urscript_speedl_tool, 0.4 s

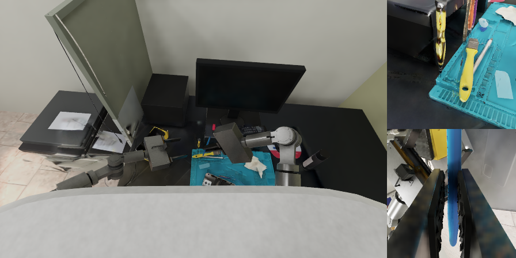R 59 659 342, -73 66 20, 53 72 -44, 7. L -64 772 406, 88 31 36, 38 -1 -93, 94. Base. Camera 909, 0 83 56, 100 0 0

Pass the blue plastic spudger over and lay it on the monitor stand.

speedl(in_tool([-0.003, -0.030, -0.019, 0.10, -0.02, 0.06]), a=5) # right
rq_move(246) # right
speedl(in_tool([0.000, 0.000, 0.000, 0.00, 0.00, 0.00]), a=5) # left
rq_move(0) # left
set_base([0.000, 0.000, 0.000])
